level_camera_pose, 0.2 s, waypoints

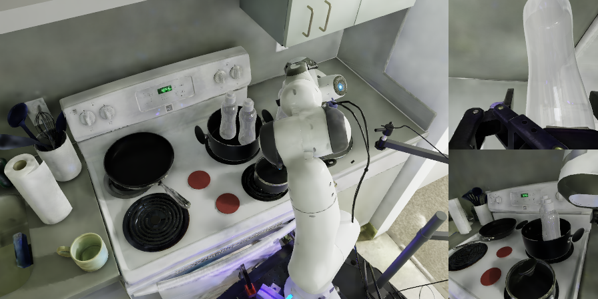R 256 1018 1139, -36 71 61, -86 -1 -51, 88. Camera 1147, 0 76 65, 100 0 0
R564755535464571561414499449088

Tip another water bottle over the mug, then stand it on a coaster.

R564755534463571560414499449089
